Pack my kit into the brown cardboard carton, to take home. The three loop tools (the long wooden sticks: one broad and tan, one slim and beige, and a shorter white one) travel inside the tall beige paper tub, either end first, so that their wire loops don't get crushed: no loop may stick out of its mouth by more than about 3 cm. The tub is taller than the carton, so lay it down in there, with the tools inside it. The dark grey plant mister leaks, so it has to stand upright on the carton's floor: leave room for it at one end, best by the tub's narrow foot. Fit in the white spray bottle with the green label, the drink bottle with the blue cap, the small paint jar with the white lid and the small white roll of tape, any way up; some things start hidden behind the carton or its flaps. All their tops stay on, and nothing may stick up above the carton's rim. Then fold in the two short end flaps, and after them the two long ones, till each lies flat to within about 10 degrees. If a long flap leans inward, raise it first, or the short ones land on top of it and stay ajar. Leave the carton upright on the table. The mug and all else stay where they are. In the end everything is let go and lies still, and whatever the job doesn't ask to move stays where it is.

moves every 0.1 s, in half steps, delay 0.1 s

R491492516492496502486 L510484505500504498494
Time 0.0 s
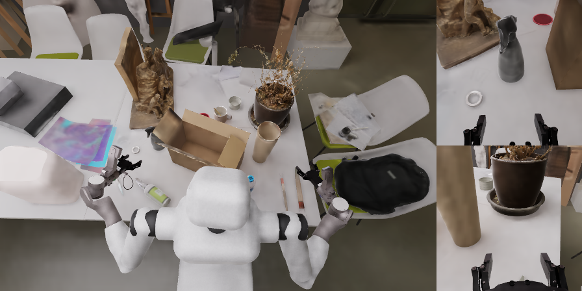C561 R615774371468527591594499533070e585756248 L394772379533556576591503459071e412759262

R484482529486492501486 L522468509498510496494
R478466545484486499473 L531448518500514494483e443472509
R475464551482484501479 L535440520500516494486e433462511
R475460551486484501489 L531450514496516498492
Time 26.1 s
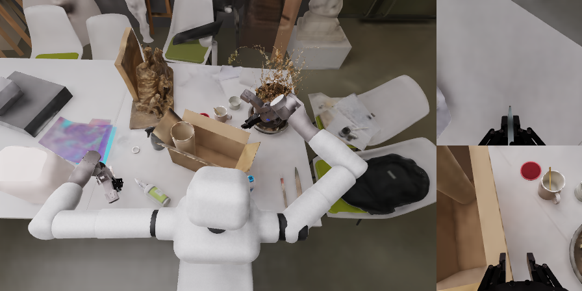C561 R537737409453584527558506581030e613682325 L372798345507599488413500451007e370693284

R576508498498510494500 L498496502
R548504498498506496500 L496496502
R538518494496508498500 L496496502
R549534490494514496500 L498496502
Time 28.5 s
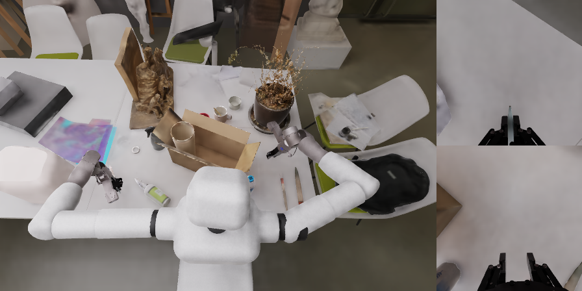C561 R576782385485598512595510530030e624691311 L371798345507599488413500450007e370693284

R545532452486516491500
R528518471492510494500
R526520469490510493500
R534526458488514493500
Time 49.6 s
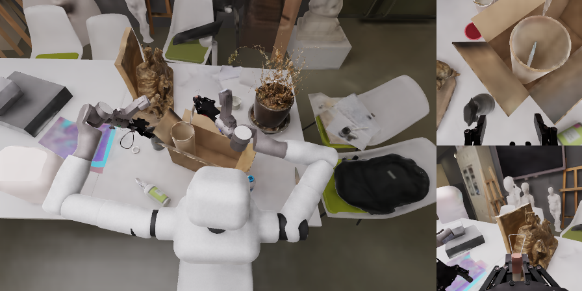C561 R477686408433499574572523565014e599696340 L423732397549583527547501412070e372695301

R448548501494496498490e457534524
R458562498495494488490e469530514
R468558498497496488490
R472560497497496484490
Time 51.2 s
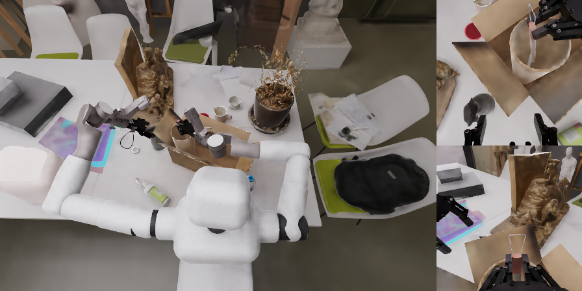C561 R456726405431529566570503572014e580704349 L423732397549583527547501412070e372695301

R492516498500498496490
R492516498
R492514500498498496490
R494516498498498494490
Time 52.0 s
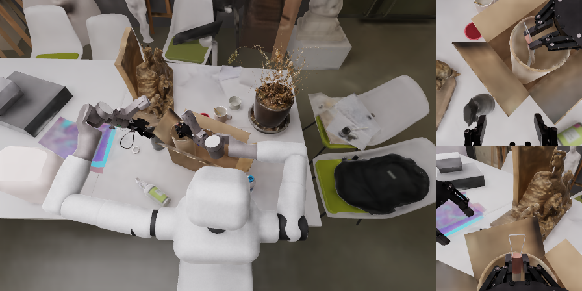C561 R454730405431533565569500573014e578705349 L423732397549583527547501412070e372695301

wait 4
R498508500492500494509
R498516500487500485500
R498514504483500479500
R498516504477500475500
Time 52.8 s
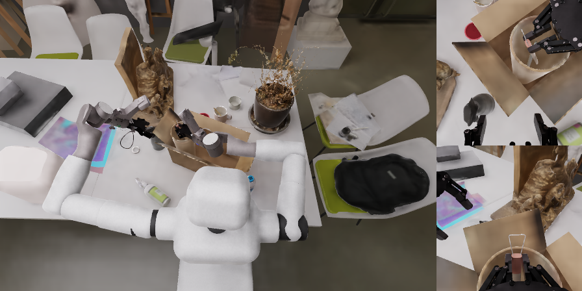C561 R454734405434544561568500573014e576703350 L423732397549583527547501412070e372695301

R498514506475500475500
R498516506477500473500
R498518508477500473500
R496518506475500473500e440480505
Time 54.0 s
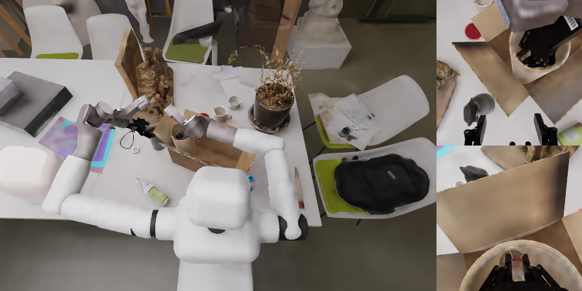C561 R453755406459583538568500573017e554697352 L423732397549583527547501412070e372695301

hold
hold
hold
hold
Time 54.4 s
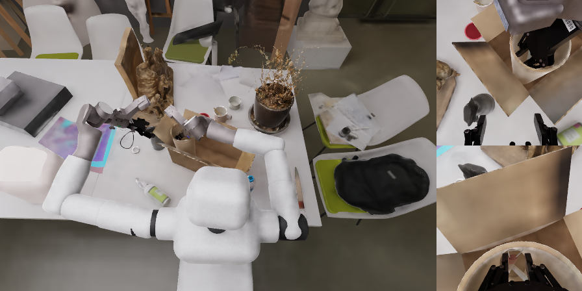C561 R453756406459583538568500573023e554698352 L423732397549583527547501412070e372695301

R500480500
R500458500
R498420502
R498396502
R512386505e510430495
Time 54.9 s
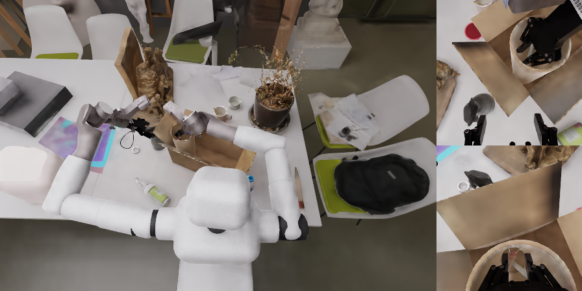C561 R453746405460584537568501573023e555693352 L423732397549583527547501412070e372695301

R528390503502502502500e522428491
R556434507504504500500
R568478504504504500500
R574502498500504500500
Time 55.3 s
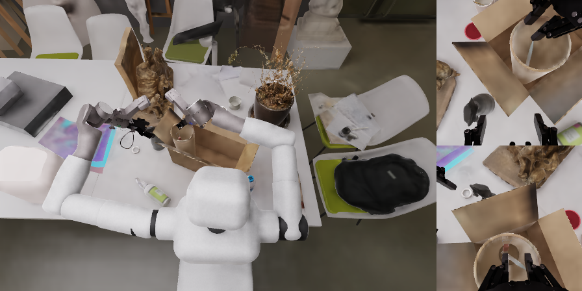C561 R460730405459583538569500572023e560683351 L423732397549583527547501412070e372695301

R550502499
R550504501500504500505
R562508497500504500505
R576510500e571494482
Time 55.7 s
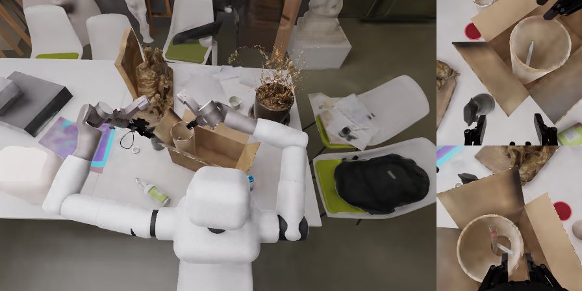C561 R472730405460583539571500571025e572683350 L423732397549583527547501412070e372695301

R550506499500504502500e547488484
R552502501
R564504497500504500500
R578508500
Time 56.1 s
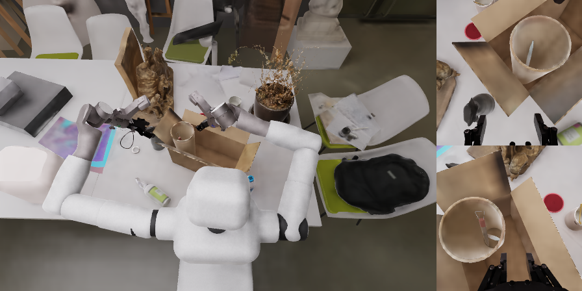C561 R484732404460583540572501569027e583683347 L423732397549583527547501412070e372695301

R550506499
R548506496500504500506
R560508495500504500506e552496471
R576508498e560496463
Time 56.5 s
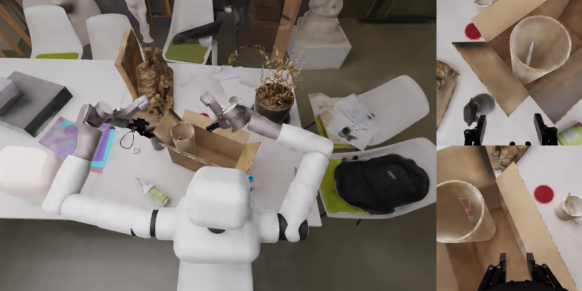C561 R495733404461583541573501568031e592684343 L423732397549583527547501412070e372695301

R552502501
R552504501502504500500
R562506497500504502500
R576508498
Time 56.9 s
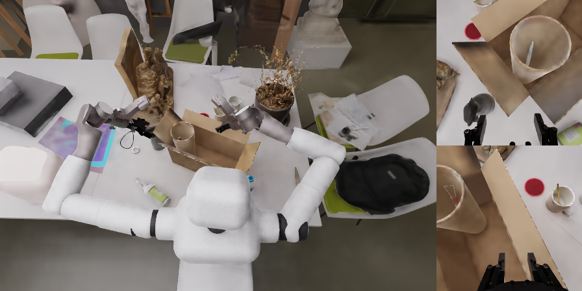C561 R507734403462582542575501566032e601684337 L423732397549583527547501412070e372695301

R550506499500504500500e534492470
R548506496500504500506e532490468
R562504495500504500506
R578506500502506500500
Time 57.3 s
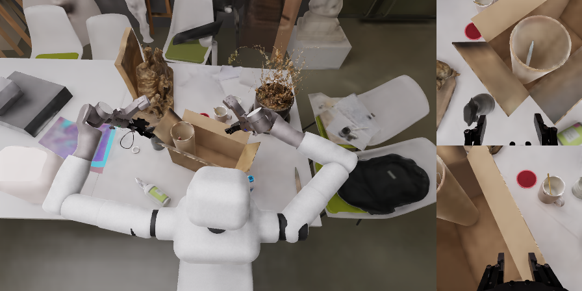C561 R519736403462582542576501565036e609684330 L423732397549583527547501412070e372695301

R550504497
R548506494498504502500
R560506495
R576508498500506500500e535502450
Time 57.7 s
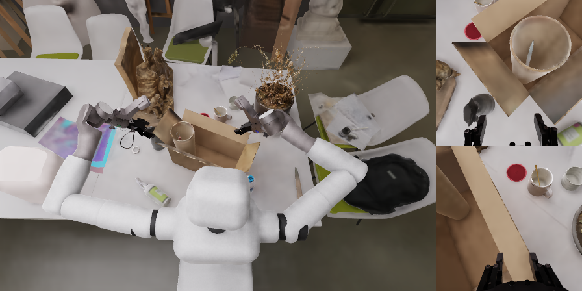C561 R531737402463582543577501563038e616686323 L423732397549583527547501412070e372695301

R548506498e522492465
R550504499500504500506
R562506497500504500506
R576510498500506500500
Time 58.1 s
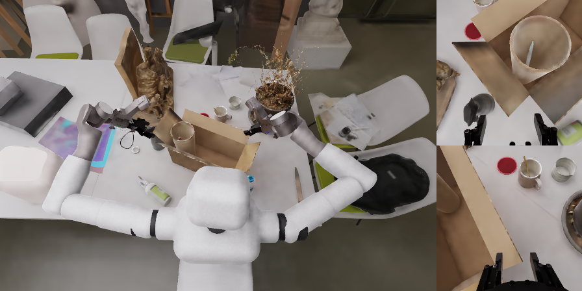C561 R543739402464582544579502561041e621687315 L423732397549583527547501412070e372695301

R548506496
R546514494498506500500
R558522493496508500500
R571530492494510498500
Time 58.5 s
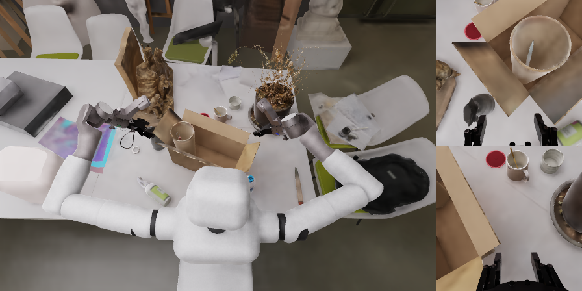C561 R554741401466583545581502559043e625689308 L423732397549583527547501412070e372695301

R546520496496508498500
R542526494494510498500
R551540491492512496500e507498482
R561550489490514495500e507498480
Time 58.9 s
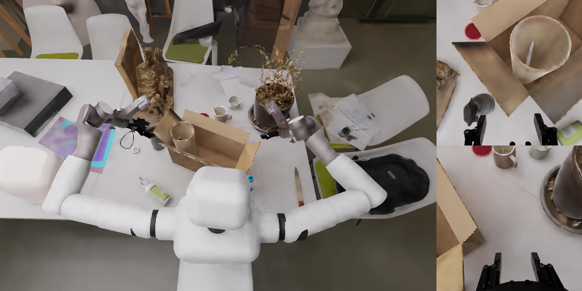C561 R564747400470585543584502554043e627691304 L423732397549583527547501412070e372695301

R540526496496510498500
R534530496494512496500
R541546490490516493500
R545560484486516493500
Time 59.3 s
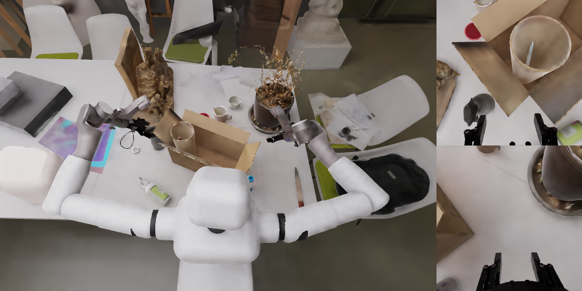C561 R573754398477588541589502546043e627691302 L423732397549583527547501412070e372695301

R531540490490510495500
R531540488490512495500
R539548484488516495500
R543558478486516495500
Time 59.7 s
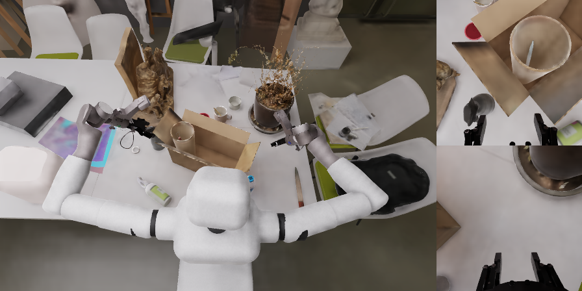C561 R581763396485592536593501537043e628692302 L423732397549583527547501412070e372695301

R529538485490510497500
R531536484490512497500
R543544478488516497500
R550552471486516497500
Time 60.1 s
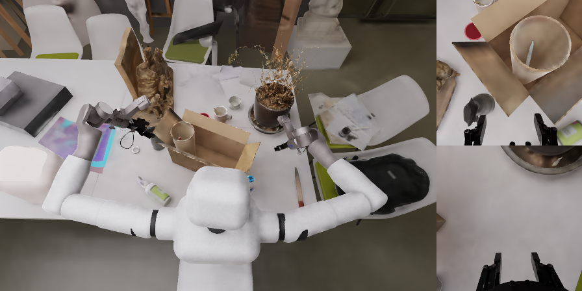C561 R588772392490595530596501528043e628693302 L423732397549583527547501412070e372695301

R535534480490512499500e500494496
R533530478490512501500e502494494
R543532474490514499500
R552540469488516499500
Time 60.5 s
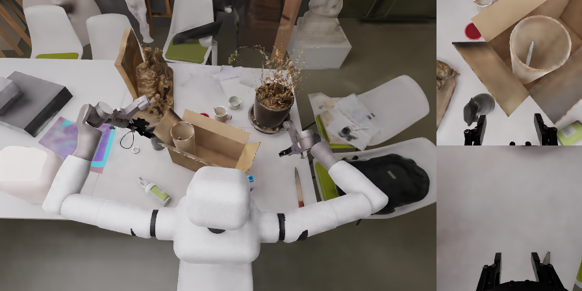C561 R596780387493597523598503519043e628693301 L423732397549583527547501412070e372695301

R535530476490510501500
R535528474490510501500
R546534468488514501500
R554540461486516503500
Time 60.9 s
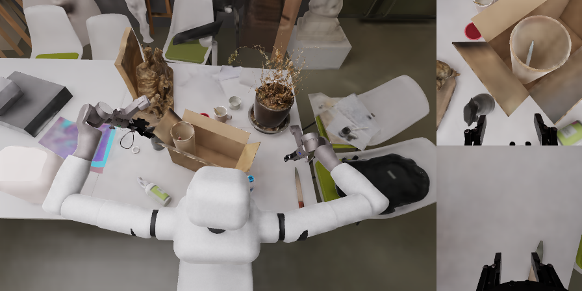C561 R604786382494598516599504510043e628694299 L423732397549583527547501412070e372695301

R535526474492512502500
R533528478492510500500
R529534477492510502500
R533536476492510502500
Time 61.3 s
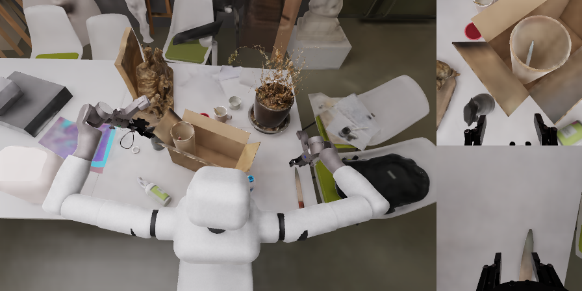C561 R612793377494599510600506501043e629695298 L423732397549583527547501412070e372695301

R525528481494506502500
R521520485496506500500
R510520493
R504520496e497494512
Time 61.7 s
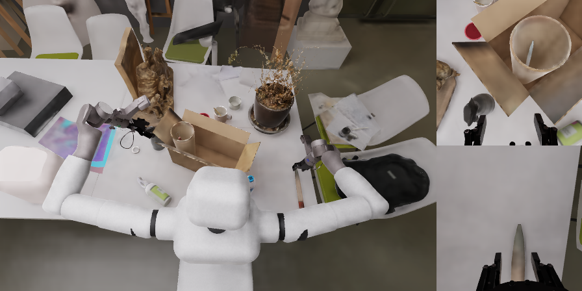C561 R616798373493600507600507497043e629696298 L423732397549583527547501412070e372695301

R502518496e497494512
R502510502
R502510504
R502514498
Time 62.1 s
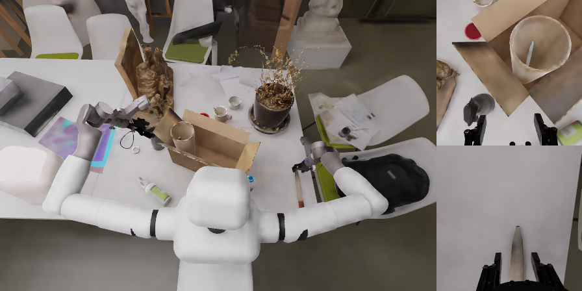C561 R617801373493600507600507496043e628696300 L423732397549583527547501412070e372695301

R502516498
R502510498
R500504498
hold
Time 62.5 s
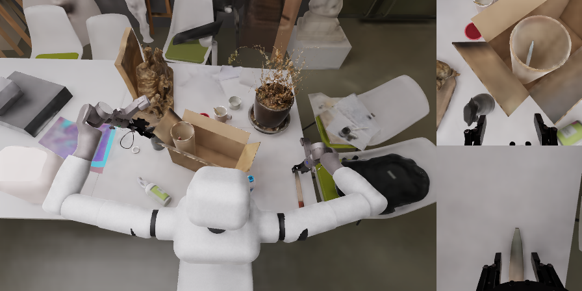C561 R617803373493600506600507496043e628696300 L423732397549583527547501412070e372695301

hold
R500508500
R502516500
R500520498
R500522498
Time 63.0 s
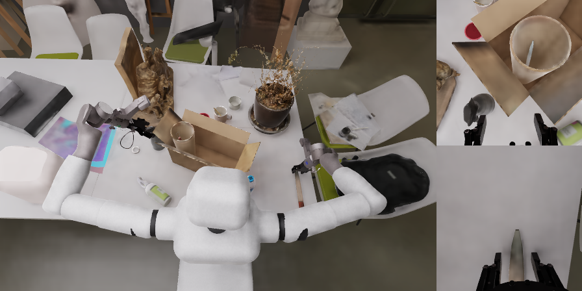C561 R617805373493600507600507496043e628696301 L423732397549583527547501412070e372695301

R500516498498500500495
R500508498498500500495
R500506500498500500487
R498506500500500500490
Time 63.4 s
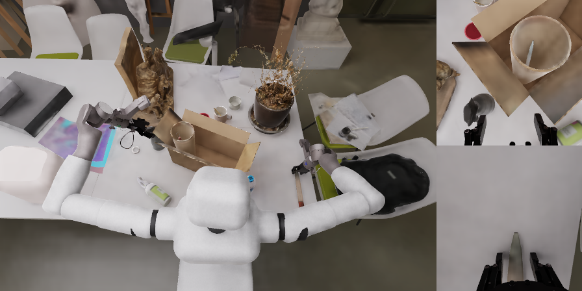C561 R618807373494600506600506496037e627697303 L423732397549583527547501412070e372695301

R496508498500500502485
R496506498500500502489
R496504496500500500474
R496504496498500500479
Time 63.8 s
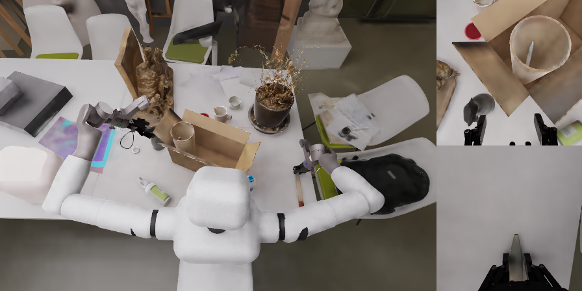C561 R618808373494600506600506496020e627697303 L423732397549583527547501412070e372695301

R496502498498500502482
R496502498500500502482
R498502496500500500482
R498490496
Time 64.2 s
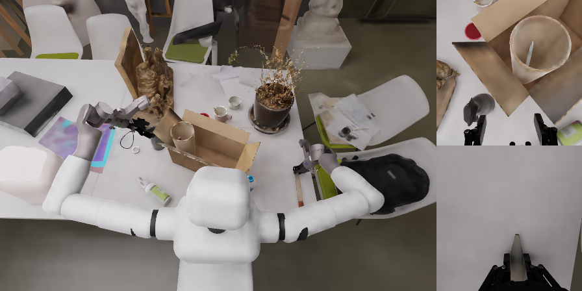C561 R617808373493600506600507496018e627697303 L423732397549583527547501412070e372695301

R498480498
R500460502
R500448506
R500452508
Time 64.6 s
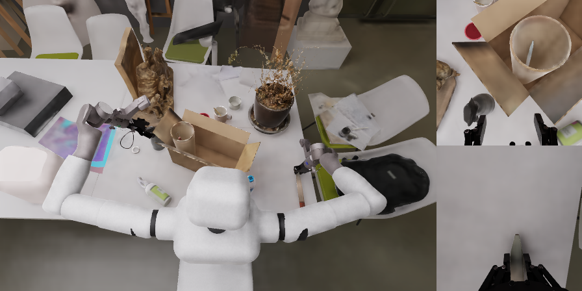C561 R617803371494600505600506496018e628696301 L423732397549583527547501412070e372695301

R500462508
R500478506
R500490506
R500496502
